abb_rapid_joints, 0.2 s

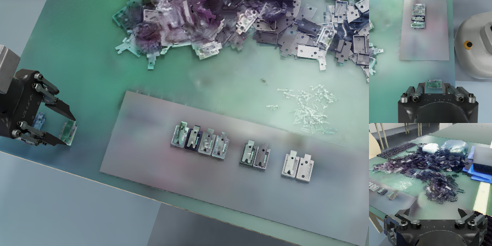R joints -117 72 70 134 25 -29 -30, 300 -345 162, 79 19 -58, 23 -97 0, 103. L joints -11 -42 62 -75 -13 7 66, 490 211 21, -8 -30 -95, -97 26 0, 37. Camera 309 -17 697, 27 8 -96, 3 -100 -7
T_ROB_R: MoveAbsJ [-116.6,72.0,70.2,134.4,25.2,-29.1,-30.2], vmax, fine, tool0;
T_ROB_R: g_MoveTo 103.2;
T_ROB_L: MoveAbsJ [-10.5,-42.3,62.4,-75.0,-12.8,7.3,65.5], vmax, fine, tool0;
T_ROB_L: g_MoveTo 36.9;

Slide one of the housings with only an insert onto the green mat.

T_ROB_L: MoveAbsJ [-10.5,-42.0,62.5,-73.1,-12.8,5.5,66.0], vmax, fine, tool0;
T_ROB_L: g_MoveTo 31.9;
